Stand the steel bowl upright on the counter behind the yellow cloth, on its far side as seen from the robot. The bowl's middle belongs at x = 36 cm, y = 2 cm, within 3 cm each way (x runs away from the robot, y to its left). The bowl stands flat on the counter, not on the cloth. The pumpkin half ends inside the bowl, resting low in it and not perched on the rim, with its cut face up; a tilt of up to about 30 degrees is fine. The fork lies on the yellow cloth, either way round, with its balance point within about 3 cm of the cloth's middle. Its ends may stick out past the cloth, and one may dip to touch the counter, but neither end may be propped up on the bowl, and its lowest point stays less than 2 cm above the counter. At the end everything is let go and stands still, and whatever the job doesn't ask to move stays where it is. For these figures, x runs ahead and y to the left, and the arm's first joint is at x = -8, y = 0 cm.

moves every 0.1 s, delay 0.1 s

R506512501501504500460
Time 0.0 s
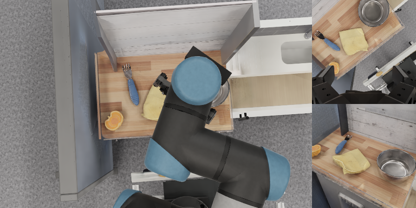C585 R513731274498600498581500441085

R512524501503507501460
R523545501505513502460
R529557501506517502468
R533567502506520503484
R533568502507520503493
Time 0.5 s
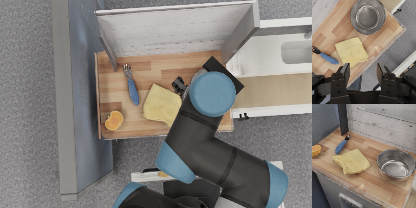C585 R523750275497600506568507427034

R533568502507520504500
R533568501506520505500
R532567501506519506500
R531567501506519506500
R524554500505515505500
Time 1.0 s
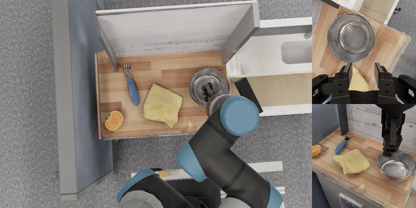C585 R539779277494598519542520411034

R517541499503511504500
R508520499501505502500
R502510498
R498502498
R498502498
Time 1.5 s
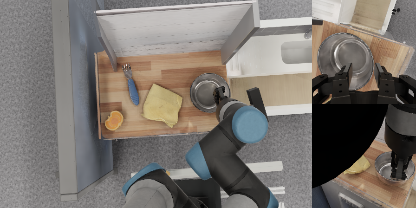C585 R544789277493597523532524408034

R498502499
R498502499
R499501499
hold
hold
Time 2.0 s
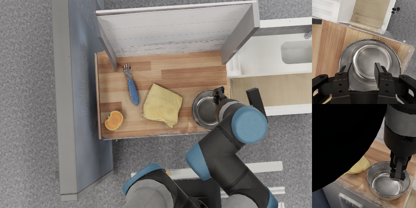C585 R543790277492597522532523408034

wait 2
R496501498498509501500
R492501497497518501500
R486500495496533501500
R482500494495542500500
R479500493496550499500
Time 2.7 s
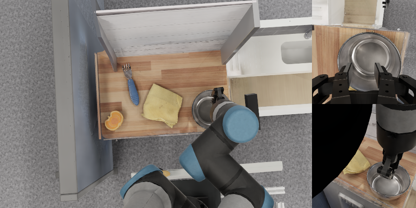C585 R539790275499598519498519402034

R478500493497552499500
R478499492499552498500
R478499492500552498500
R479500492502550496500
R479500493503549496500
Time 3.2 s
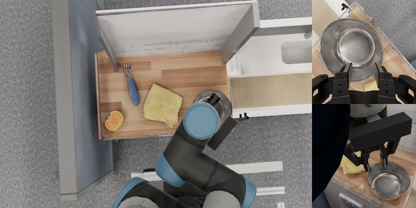C585 R529790271514598511427518434034

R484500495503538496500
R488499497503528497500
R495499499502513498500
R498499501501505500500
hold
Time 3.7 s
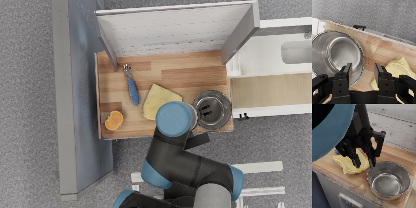C585 R524790270522597507408523468034

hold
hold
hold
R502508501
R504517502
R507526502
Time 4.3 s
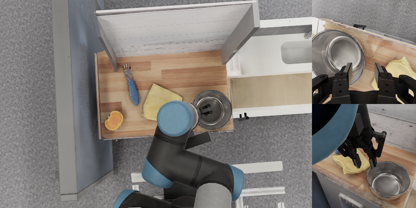C585 R525792270522597508408523468034

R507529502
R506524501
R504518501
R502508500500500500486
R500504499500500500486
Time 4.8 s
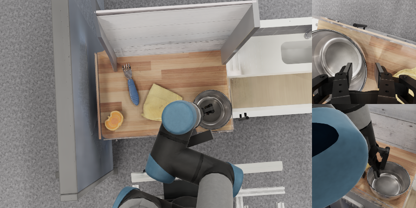C585 R528802271522597508408523468032

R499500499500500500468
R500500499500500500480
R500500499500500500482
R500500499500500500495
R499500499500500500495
